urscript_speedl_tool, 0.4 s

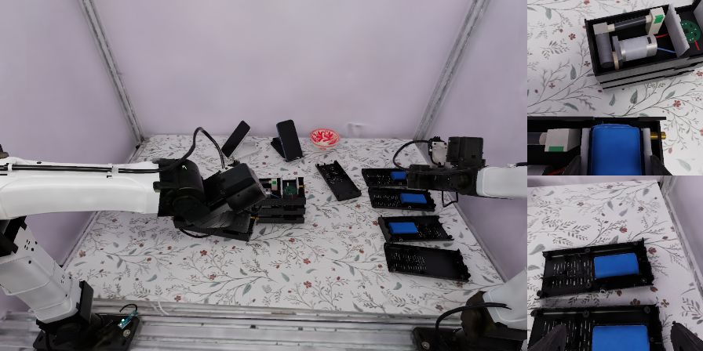R 459 537 584, 9 64 77, 99 0 -11, 81. L -71 479 402, 16 77 61, 97 -2 -23, 50. Camera 643, -1 67 74, 100 1 0

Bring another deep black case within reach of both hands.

speedl(in_tool([0.000, 0.000, 0.000, 0.00, 0.00, 0.00]), a=5) # right
rq_move(39) # right
speedl(in_tool([-0.042, 0.110, 0.025, -0.01, 0.00, 0.01]), a=5) # left
rq_move(138) # left
